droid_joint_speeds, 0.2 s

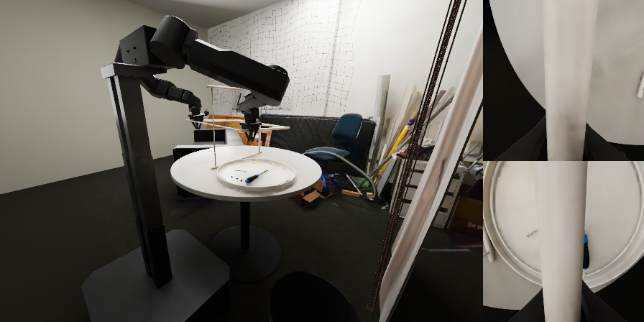R joints -56 48 84 -110 -83 -61 61, 382 -238 212, 10 2 -99, 0 -100 -2, 20. L joints 65 -48 -93 113 93 68 -56, 377 236 228, 7 3 -100, 2 -100 -3, 23. Camera -384 -854 409, 71 63 -31, 67 -75 0

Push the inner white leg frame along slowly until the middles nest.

[0.06, -0.01, -0.04, 0.06, -0.02, 0.07, -0.04, 0.81, 0.08, 0.00, -0.05, 0.06, -0.02, 0.05, -0.02, 0.76]
